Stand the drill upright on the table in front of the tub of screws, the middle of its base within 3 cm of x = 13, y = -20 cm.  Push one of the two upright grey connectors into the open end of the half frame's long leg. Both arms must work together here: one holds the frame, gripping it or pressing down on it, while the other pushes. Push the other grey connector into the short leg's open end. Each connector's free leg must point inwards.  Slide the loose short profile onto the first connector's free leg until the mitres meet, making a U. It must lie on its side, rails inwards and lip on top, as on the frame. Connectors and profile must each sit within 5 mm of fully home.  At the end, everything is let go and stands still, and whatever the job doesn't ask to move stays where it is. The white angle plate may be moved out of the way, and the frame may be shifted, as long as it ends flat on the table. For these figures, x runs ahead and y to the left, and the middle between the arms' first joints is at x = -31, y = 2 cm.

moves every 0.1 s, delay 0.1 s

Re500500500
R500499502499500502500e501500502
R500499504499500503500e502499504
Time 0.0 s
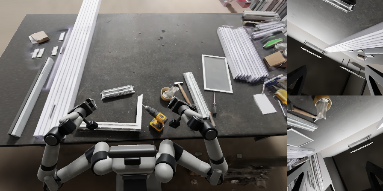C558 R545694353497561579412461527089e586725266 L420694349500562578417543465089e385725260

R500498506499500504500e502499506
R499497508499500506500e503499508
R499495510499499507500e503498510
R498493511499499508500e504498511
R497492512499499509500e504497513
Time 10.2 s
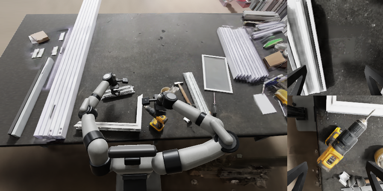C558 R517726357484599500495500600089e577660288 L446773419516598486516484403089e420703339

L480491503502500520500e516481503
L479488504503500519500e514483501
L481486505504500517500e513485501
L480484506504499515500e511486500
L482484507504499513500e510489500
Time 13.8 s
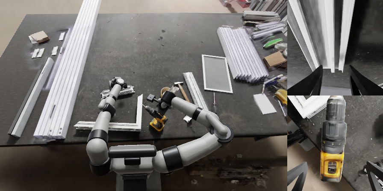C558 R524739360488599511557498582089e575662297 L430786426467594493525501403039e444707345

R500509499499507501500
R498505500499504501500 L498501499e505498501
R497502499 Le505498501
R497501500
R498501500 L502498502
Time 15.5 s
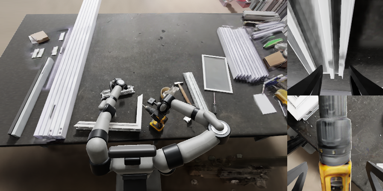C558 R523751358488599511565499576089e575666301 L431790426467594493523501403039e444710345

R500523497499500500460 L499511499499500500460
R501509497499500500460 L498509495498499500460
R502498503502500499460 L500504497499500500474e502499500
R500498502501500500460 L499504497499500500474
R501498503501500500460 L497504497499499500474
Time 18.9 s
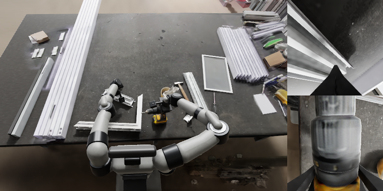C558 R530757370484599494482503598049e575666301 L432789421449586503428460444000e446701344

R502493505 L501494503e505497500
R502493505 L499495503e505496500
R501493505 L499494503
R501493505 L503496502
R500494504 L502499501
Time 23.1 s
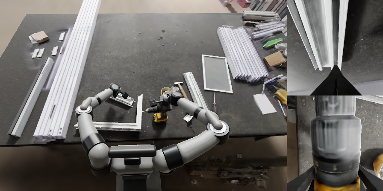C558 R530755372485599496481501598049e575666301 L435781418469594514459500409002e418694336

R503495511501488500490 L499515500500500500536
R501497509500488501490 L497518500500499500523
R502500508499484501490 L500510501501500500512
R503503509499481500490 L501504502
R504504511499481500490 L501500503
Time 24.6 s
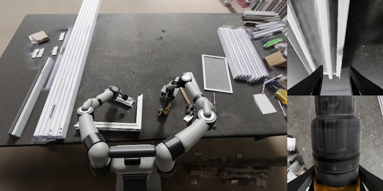C558 R540752390495599486409501542049e570678321 L434787418469594514460500409038e419698336

R496511501499495501490
R496511499499498502490
R494508501500498503490
R494505502500498503490
R493506500
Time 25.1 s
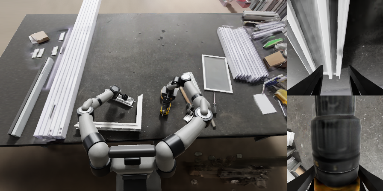C558 R542757392497599485406503535049e568682325 L434787418469594514460500408038e419698336

R493507499
R494506498
R494503499
R494500500
R494500499
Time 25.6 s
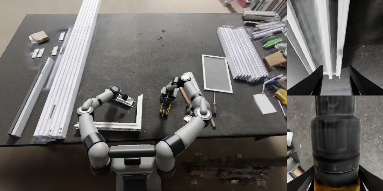C558 R542758392497599484406503534049e568683325 L434787418469594514460500408038e419698336

R494500499
R494500499
R496501499
R496501499
R497501499
hold
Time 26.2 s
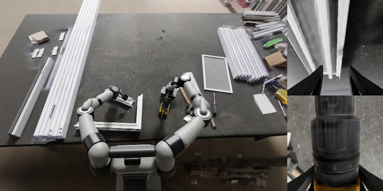C558 R540758392496599485406501534049e568683325 L434787418469594514460500408038e419698336

hold
hold
hold
R500500499500500500532 L499508501
R500500499500500500532 L499517502499501500500
R501501500500500499528 L501521501
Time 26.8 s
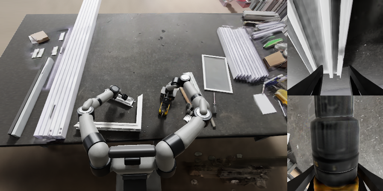C558 R539756393494599487406498534072e568682325 L433789419468594515460501408038e420699336

R504510495498500498508 L504521498
R504497494497501498500 L505511499500501499461
R503478496 L503503500500501500461
R504465499 L501500499500500500474
R505474500 L501500500500500500474
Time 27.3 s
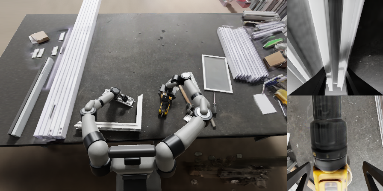C558 R538750392493599485406498534079e567680325 L433795419468594514459500409027e421702337

R512478501500501498500e493484497 L502500500500500500474
R517475500499502498500e491484497
R518468503501503497500
R522475506502505498500 L502500499
R533489507501507498500
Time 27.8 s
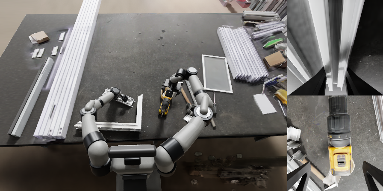C558 R543736394493599486407499537079e565673323 L433795419468594514459500409027e421702337

R542498506500510497500e495499503
R528502502499506498500e493497503
R523506501500505498500
R522509504502506499500
R534513503501509498500
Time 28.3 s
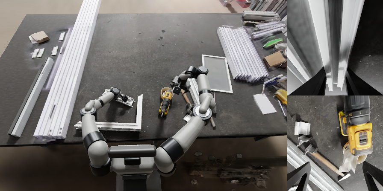C558 R558734397493599490413499549079e564672324 L433795419468594514459500409027e421702337

R528512499500507498500
R525517497499507498500 L499498499500505500490
R526520499500508499500e498507505 L499495498500511500490
R531525499500509498500e498510507 L498494497500513499490
R522519497500505498500 L494494499500508500490
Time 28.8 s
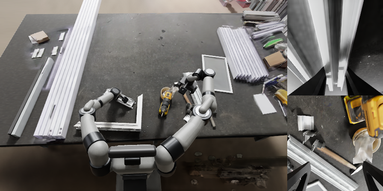C558 R572740399493600494421498561079e564675325 L435794417471594516451500413027e420701337

R519521497499505499500 L492495501501507501490
R523524499500508499500 L495497501501510500490
R529530497500509498500 L495498500501512500490
R520524496499506498500 L493497501501508501490
R517523497499507498500 L494496501500507501490
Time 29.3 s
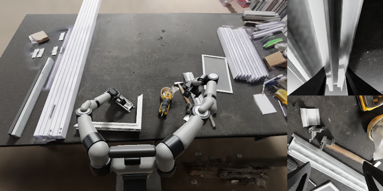C558 R585752398496600495429501570079e565681327 L434794416474594521436499423027e416699335

R520527500501508498500 L496495501500510501490
R523531500501509498500 L495496501500512501490
R517527495499507499500 L493497501500507501490
R513528497499506499500 L494496501499506502490
R517530499500508498500 L494495501498509504490
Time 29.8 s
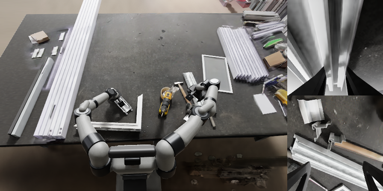C558 R592762399496600498437499577079e566686329 L434794415477594523424497435027e415697334

R519536498500510498500 L493494502498511505490
R514530494498506498500 L493495503499506503490
R508530495499506498460 L497495502499506504490
R507532498500508498460 L497494501498508506490
R505534498499507498465e503516499 L496493502497508506490
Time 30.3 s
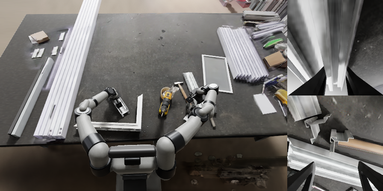C558 R598775399498600500447499585055e567693330 L433792415473594523416489447027e416696335

R503530497499505499486 L496494503498506505490
R502518496499502499500 L495494502497508508490
R503505498 L495492501496512511490
R503500500 L495491501496514512490
R503500501 L495491501497515512490
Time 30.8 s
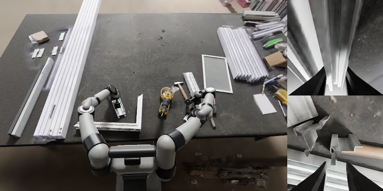C558 R598784398498600500452500588029e568698330 L432790415466591522410475465027e421695336

R502501499 L495492502498514513490
R502501498 L495492502498514513490
R502501499 L497492503499514512490
L496492503500514512490
L497492503500515513490
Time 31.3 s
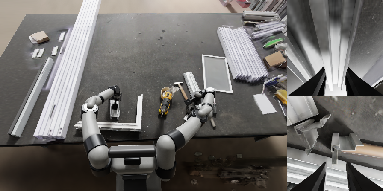C558 R599784398499600499452500588029e568698330 L430788414452583529412453490027e425693337

L499493502500515513490
L503494502501515512490
L501494502501515512490
L499494503502515512490
L499494504503515512490
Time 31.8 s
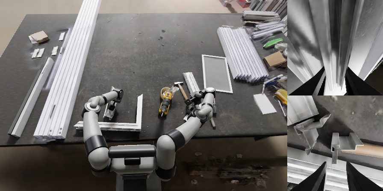C558 R599784398500600499452500588029e568698330 L429785415444569545428432514027e428691337

L500494504504513513490
L500494504505511514490
L501494505507507516490
L501495505508503518490
L502499505508501518490
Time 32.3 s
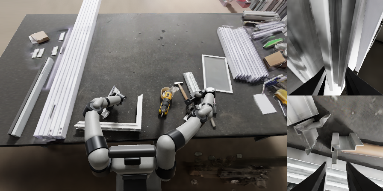C558 R599784398500600500452500588029e568698330 L430783416436549560452414519027e432693338

L499502505507500518490
L498505503506500517490
L499505502506500515490
L499504502505500512490
L497502502503500507490
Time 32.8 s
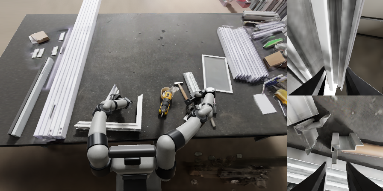C558 R599784398500600500452500588029e568698330 L431785418427525564475404510027e440701340

L496501501
L495500501
L495500501
L495500500
L495500500
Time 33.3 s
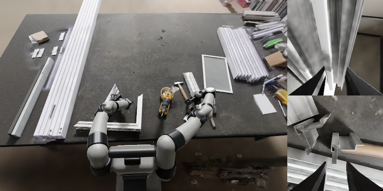C558 R599784398500600500452500588029e568698330 L431785419427521565479403508027e442703340

L495500500
L497500500
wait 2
L502502499500500500506
L505503498
L508504496500500500516
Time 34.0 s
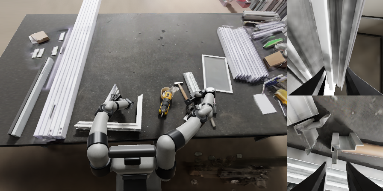C558 R599784398500600500452500588029e568698330 L431785419427521565480402508027e442704340

L509506495499500499516
L518502486499500499511
L525495479
L527481479
L521465486e506464498
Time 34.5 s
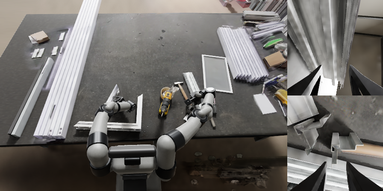C558 R599784398500600500452500588029e568698330 L440785411427523564480403511041e442700340

L508450490e504451495
L502443492
L497459491499496493500
L490478490496492486500
L486489488494492483500e487468488
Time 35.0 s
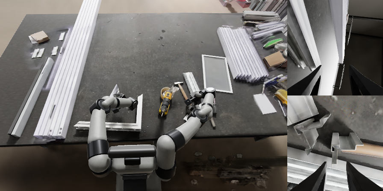C558 R599784398500600500452500588029e568698330 L441766406426527562474404510041e440682337

L485493485494492483500e487470486
L486490486495492484500
L486491486495492484500
L484494484494492483496
L485495484494492483500
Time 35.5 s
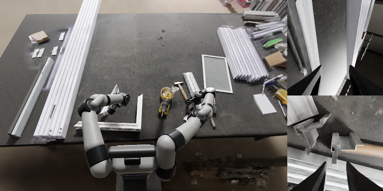C558 R599784398500600500452500588029e568698330 L431764398431557545443419514040e430670329

L485493484494491483495
L486493483493492483500
L487493484494492483500
L487493484494492483500
L487494483494492483500
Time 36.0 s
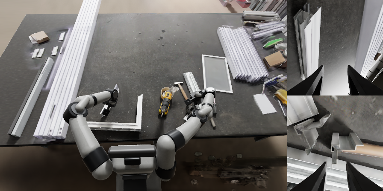C558 R599784398500600500452500588029e568698330 L423762390444577530422438511036e419665322

L487494483494492483500
L488493484494493483500
L488492485494492483500
L486492486495491483494
L485492486495491483495
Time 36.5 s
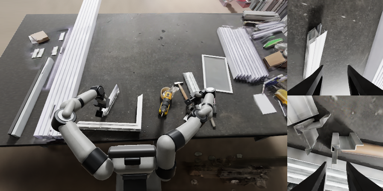C558 R599784398500600500452500588029e568698330 L416760381466593514406465505035e409663313

L487493487495492484500
L490495489496494487500
L494496491496495489500
L498497495498497493500
L499496497499498494500
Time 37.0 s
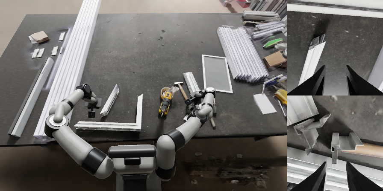C558 R599784398500600500452500588029e568698330 L409758375486599504401487495031e403663308

L500497496498498493500
L497496497498497494500
L497496496499498495500
L499496496499498494500
L499496496499498494500
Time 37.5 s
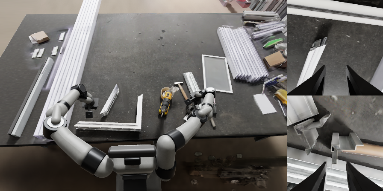C558 R599784398500600500452500588029e568698330 L408757373495600501400495491031e402664306

L499497498499498496500
L501498500
L503497502
L504497502
L504497502
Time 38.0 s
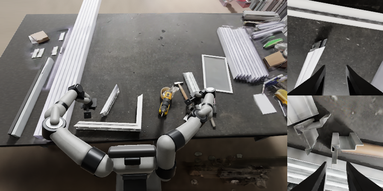C558 R599784398500600500452500588029e568698330 L406757372498600499401498489031e401665306

L505497501
L503498501
L502499500
L503499500
hold
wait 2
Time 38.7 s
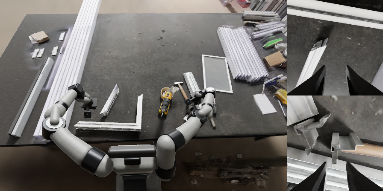C558 R599784398500600500452500588029e568698330 L407757372499600500401499489031e401665306

hold
R503508500
R506516501500501499500
R503524496
R500527493
R499515496498500500471
R498506498499500500471
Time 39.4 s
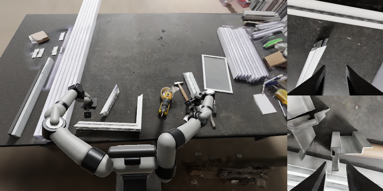C558 R601790399500600501454500589022e570704330 L407757372499600500401499489031e401665306

R498501500500500500485
R499500501500499500492
R498501502500499501492
R498501501500500501492
R498503497
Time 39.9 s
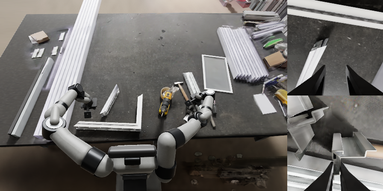C558 R601790399500600501454499589009e570704330 L407757372499600500401499489031e401665306

hold
R498500501
R498500501
R498476501
R498453501
R498432509503501499492
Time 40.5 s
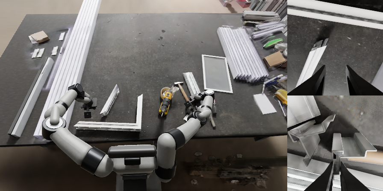C558 R600789396500600496453503588009e569701329 L407757372499600500401499489031e401665306

R495428512504502499492e506454481
R489433509503502499492e517457469
R488440499501504499492
R488444495500506498492
R480444498501506499492
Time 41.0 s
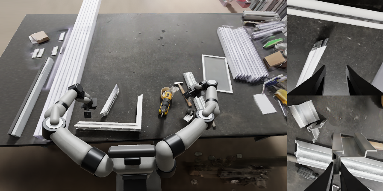C558 R592758399499600499456500590009e570681322 L407757372499600500401499489031e401665306

R468450500501504499492
R461457500501504499492
R465469498500503499492
R471476497500503499492
R475482496500504499492
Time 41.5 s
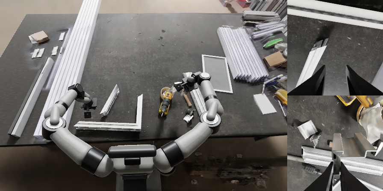C558 R573738400500600501460499592010e570667312 L407757372499600500401499489031e401665306

R486489496500503499492
R480491497500502500492
R474494495499504500492
R467492495
R477492498
